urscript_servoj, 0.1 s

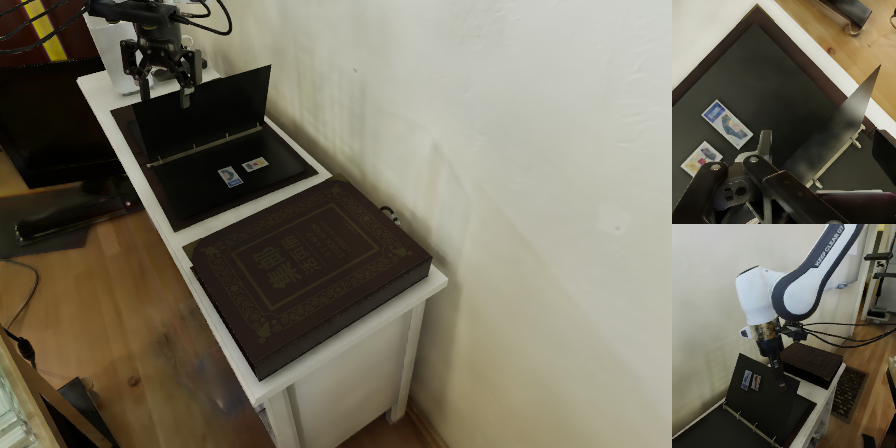R joints -4 30 23 -118 -14 130 -3, 488 171 180, -26 -6 -96, -52 85 9, 76. Camera 182 -589 570, 50 52 -69, 70 -72 -3
servoj([-0.0636, 0.5282, 0.3944, -2.0539, -0.2404, 2.2641, -0.0593])
rq_move(35)

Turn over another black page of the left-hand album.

servoj([-0.0648, 0.5131, 0.4076, -2.0449, -0.2242, 2.2458, -0.0681])
rq_move(37)
